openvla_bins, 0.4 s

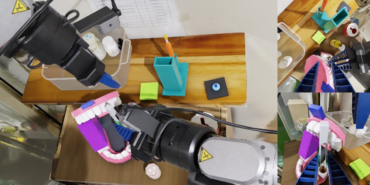R -38 68 747, -69 -17 71, 46 -85 25, 18. L -61 -23 703, 55 42 72, 53 49 -69, 30. Camera 717, -28 -44 -85

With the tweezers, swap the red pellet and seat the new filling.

129 130 132 128 128 128 35 128 128 128 128 128 128 74
